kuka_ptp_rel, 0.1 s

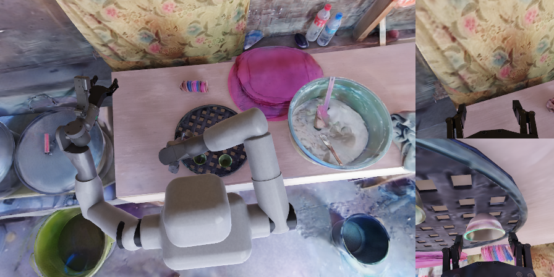R joints 115 -9 -121 -100 8 41 64, 387 47 53, 51 -17 -84, 39 92 6, 70. L joints -27 44 -8 -109 -49 61 -7, 570 332 300, 94 -24 -25, -25 -97 -3, 72. Camera 33 -23 1135, 29 -2 -96, -10 -99 -1

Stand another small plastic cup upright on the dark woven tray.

R: PTP_REL {A1 1.00, A2 0.22, A3 0.86, A4 -0.41, A5 0.34, A6 -0.23, A7 0.69}
R: GRIP(72.4)
